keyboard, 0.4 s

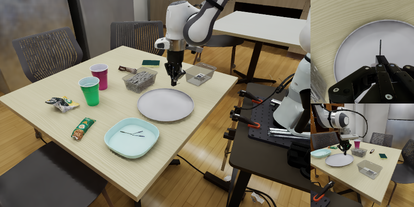R 84 493 863, 0 100 -1, 54 0 -84, 3. Camera 583, 0 58 82, 100 1 0

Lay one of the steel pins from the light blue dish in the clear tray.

> d32 r6 w48 e16 x3
